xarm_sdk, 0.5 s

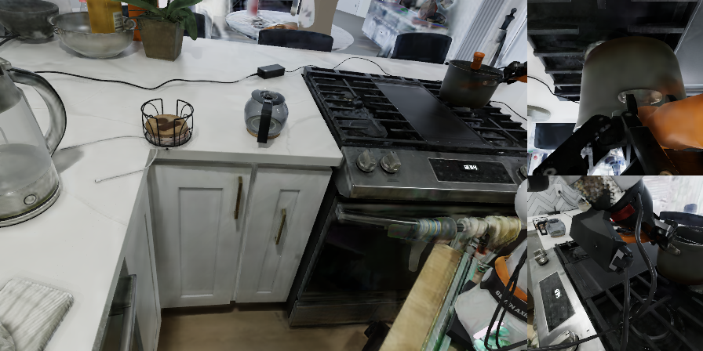R 238 -660 177, 51 -47 -72, 68 73 1, 28. Camera 209 635 461, 45 -64 -62, -74 -66 14
arm.set_servo_cartesian([237.8, -660.1, 177.5, 179.3, 44.0, 136.8])
arm.set_gripper_position(283)

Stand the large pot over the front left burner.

arm.set_servo_cartesian([245.9, -577.6, 215.7, 180.0, 47.0, 162.9])
arm.set_gripper_position(2)
